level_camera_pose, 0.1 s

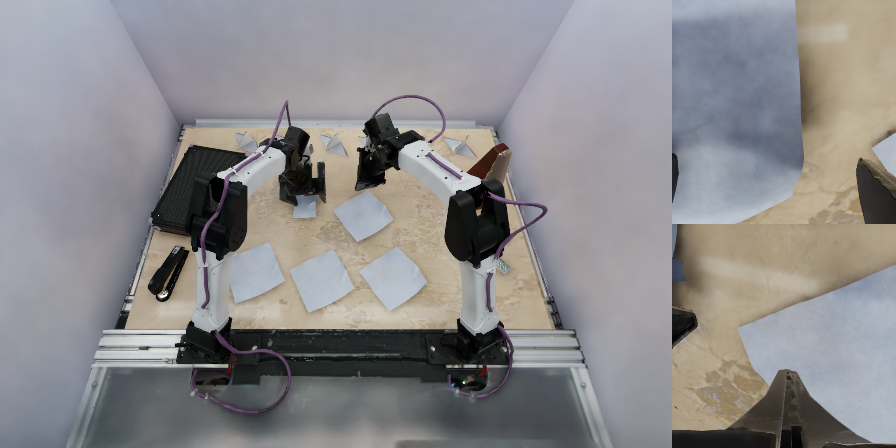R 66 763 541, -36 87 34, 93 36 8, 0. L -80 825 533, 25 94 22, 97 -25 -3, 87. Camera 856, 0 88 48, 100 0 0
R517691385464587534593536508000 L480706383525594522597475497087

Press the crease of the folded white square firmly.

L480710383525595521597475497087
